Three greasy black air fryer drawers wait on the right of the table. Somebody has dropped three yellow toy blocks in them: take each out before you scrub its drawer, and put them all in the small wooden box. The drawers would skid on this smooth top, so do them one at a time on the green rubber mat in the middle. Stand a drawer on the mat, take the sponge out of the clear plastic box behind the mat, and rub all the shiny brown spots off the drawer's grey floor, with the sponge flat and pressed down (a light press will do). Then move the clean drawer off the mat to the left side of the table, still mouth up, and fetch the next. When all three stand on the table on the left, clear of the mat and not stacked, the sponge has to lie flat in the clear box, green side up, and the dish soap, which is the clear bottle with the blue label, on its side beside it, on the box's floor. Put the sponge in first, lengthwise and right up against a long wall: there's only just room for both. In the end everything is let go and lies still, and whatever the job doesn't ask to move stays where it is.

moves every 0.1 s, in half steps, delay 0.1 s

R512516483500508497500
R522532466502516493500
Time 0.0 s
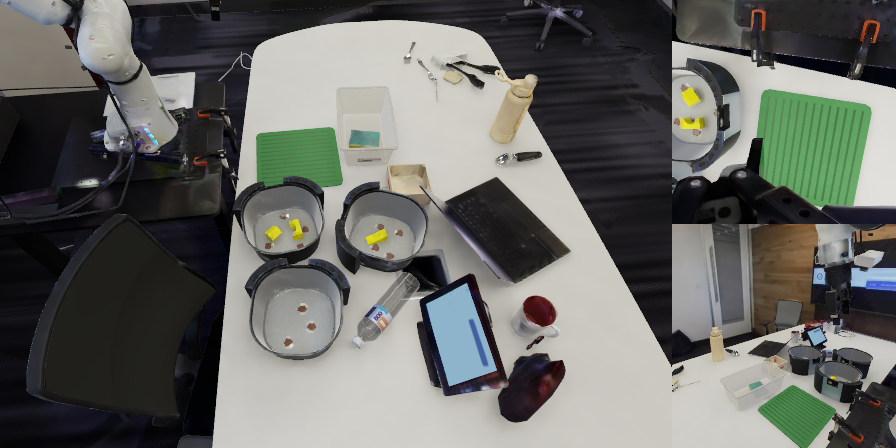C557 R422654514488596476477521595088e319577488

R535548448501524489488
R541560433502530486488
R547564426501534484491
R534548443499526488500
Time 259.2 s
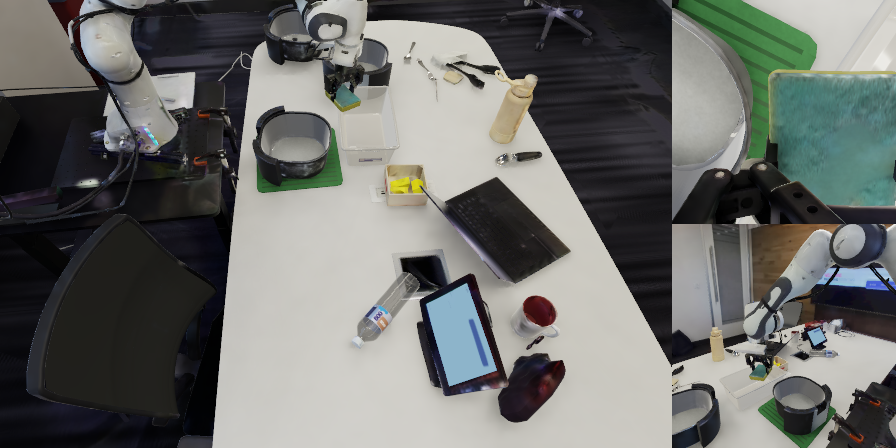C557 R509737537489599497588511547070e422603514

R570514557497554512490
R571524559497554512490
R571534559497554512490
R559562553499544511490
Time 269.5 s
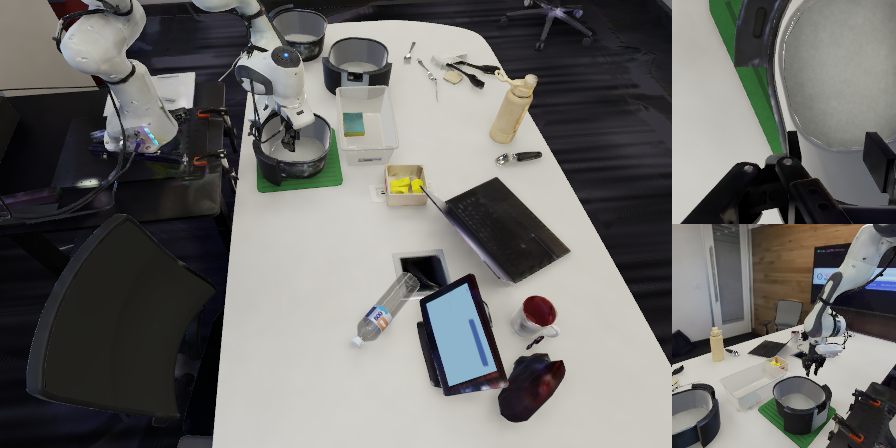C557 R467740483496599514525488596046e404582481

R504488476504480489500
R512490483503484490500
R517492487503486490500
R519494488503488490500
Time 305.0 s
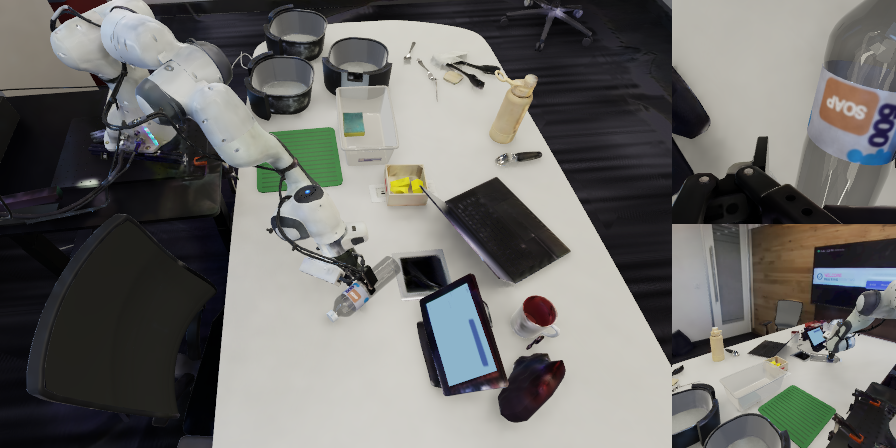C557 R519767369539587470432549554082e420646438

R498504507505510504500
R501510514510518510500
R504518522514526515500
R512522529515530516500
R517526522511524511500
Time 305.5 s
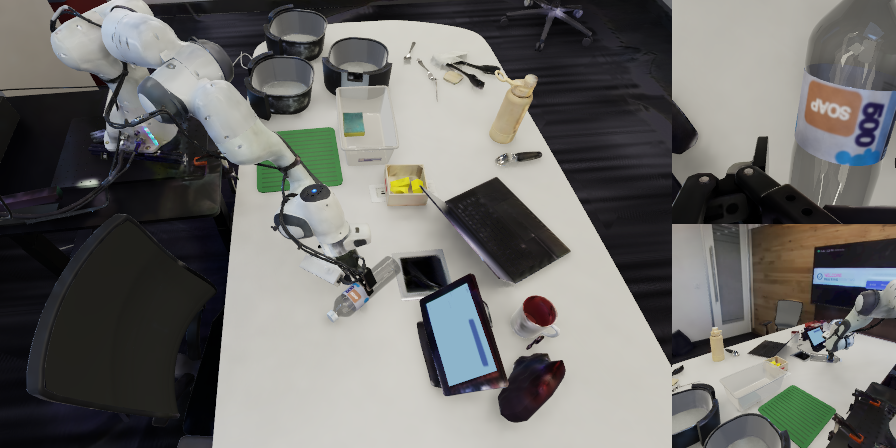C557 R518769371531590471434543561082e421645439

R520530513508518507500
R517536502506512501500
R512538496504508499500
R512538493
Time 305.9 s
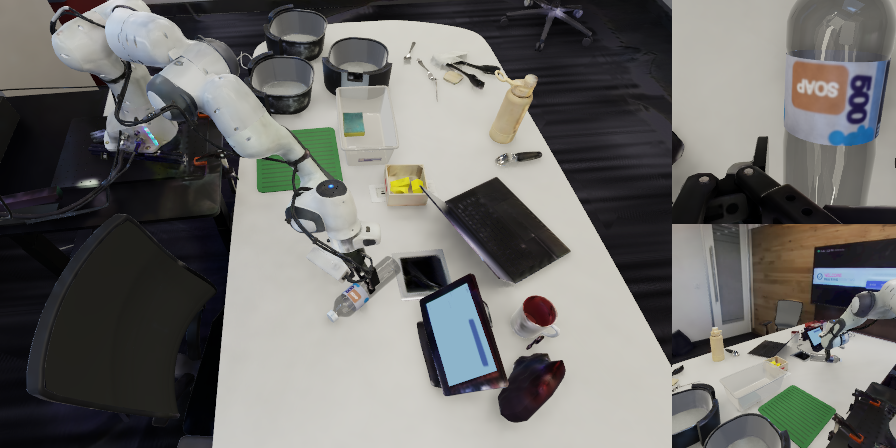C557 R519771373524593472438537569082e423648443

R514536495
R516534495
R516534495
R516528498
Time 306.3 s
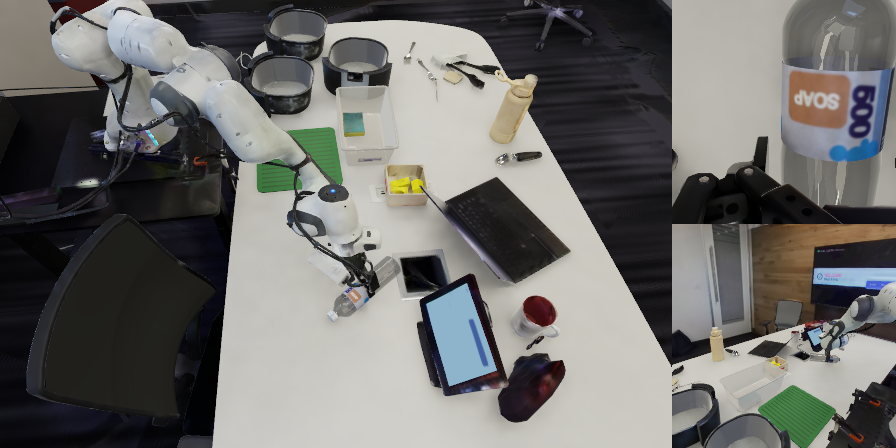C557 R520773372523593472438536570082e423651443

R516524501
R514518502
R512516503
R511514504
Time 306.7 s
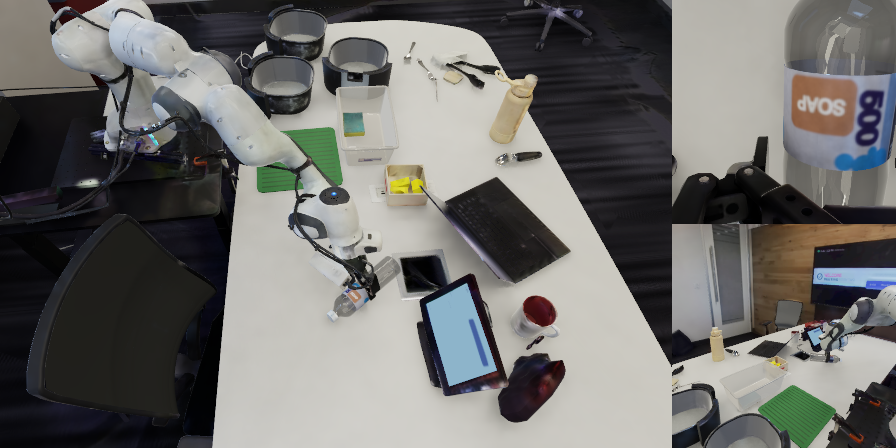C557 R520775371523593471438537570082e423655443

R510514507
R508514507
R506510505502496499460
R505504504499496498460
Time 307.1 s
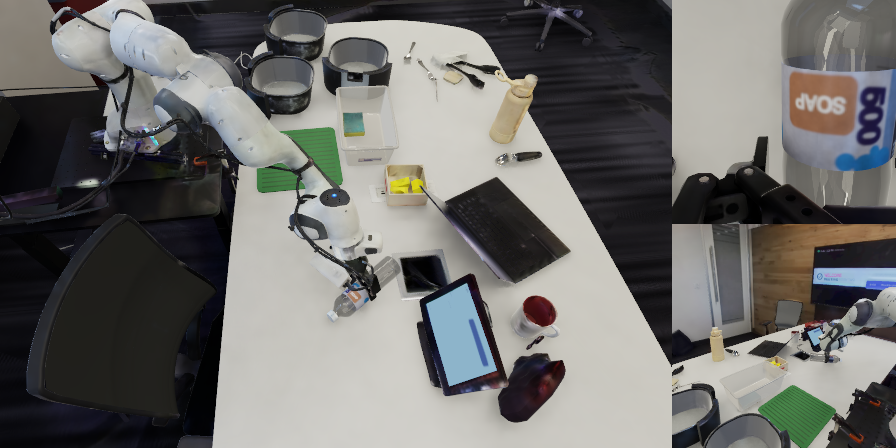C557 R521776372524593472440537571081e423656443

R503500500499498498460
R502498499499498498460
R500498500500500500460
R500498500500500500460
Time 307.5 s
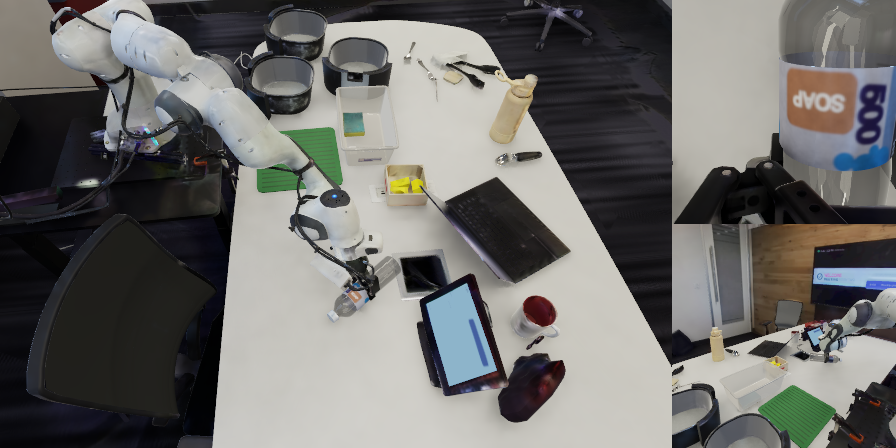C557 R521777372524593472439537570065e423657443

R500498500500500500460
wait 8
R501470504
R500444507
R504416545502492499490
R502400584503486500490
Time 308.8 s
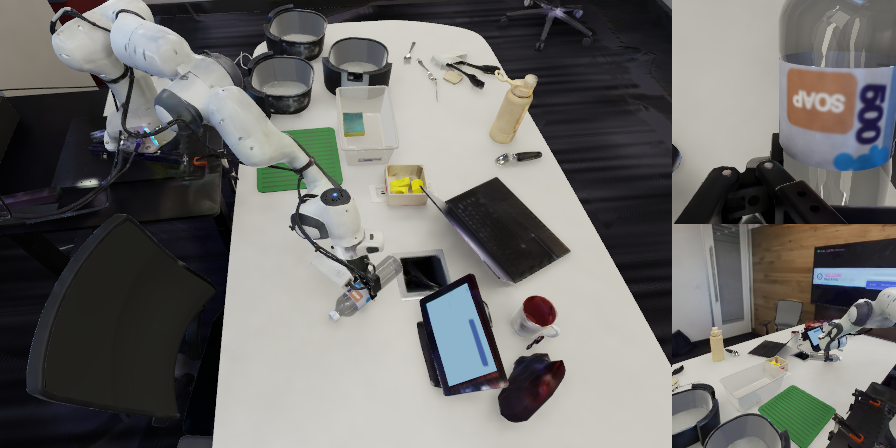C557 R523774371525592472439538570065e424655444

R494410610504484502490
R486426622504482505490
R476440622502482506490
R469458597502486506490
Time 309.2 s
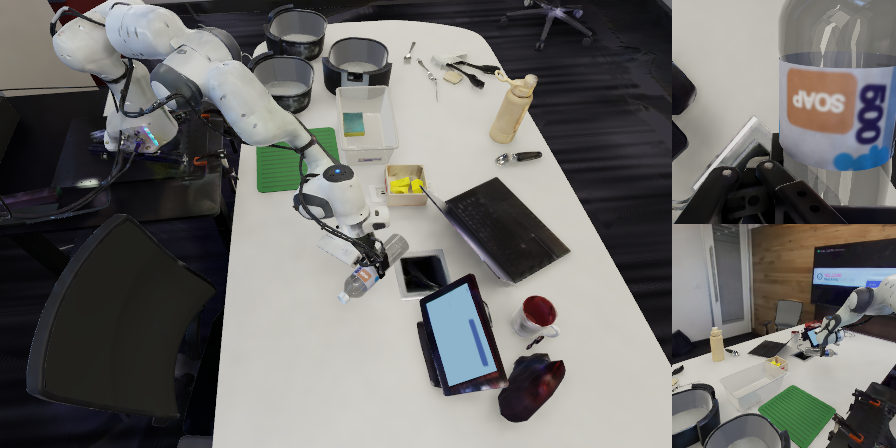C557 R528762383529592474435539565065e426641447

R468462590501488504490
R470460589502488503490
R475456595501488502490
R477460581501490502490
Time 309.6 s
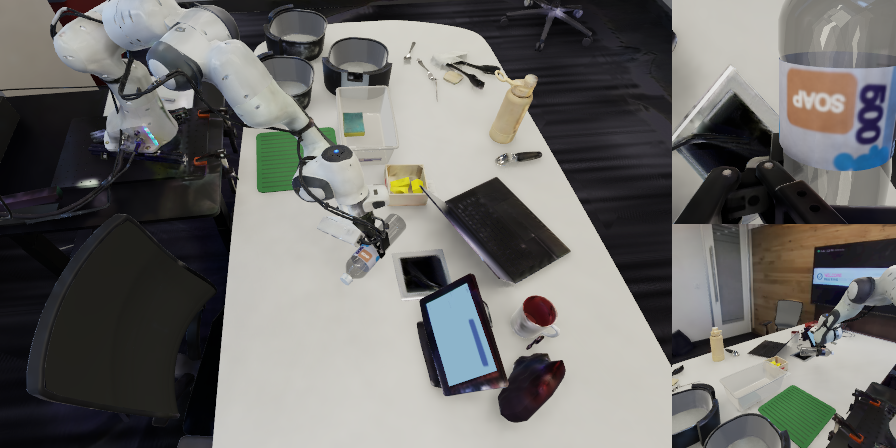C557 R528758396530593477430538560065e426631450

R478456586501490502490
R480454589501490502490
R482452597501488502490
R481458583501490502490
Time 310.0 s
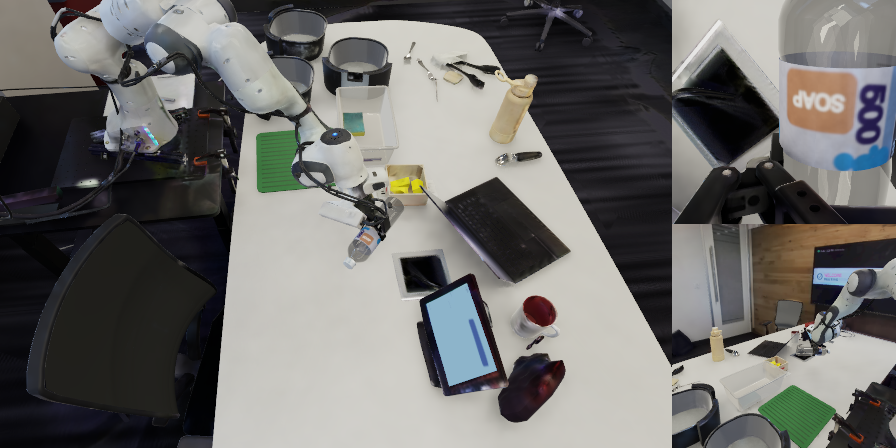C557 R529753407532593480426538555065e426624454

R480458586500490500490
R482458587500490500490
R482456595500490500490
R481460580500492500490
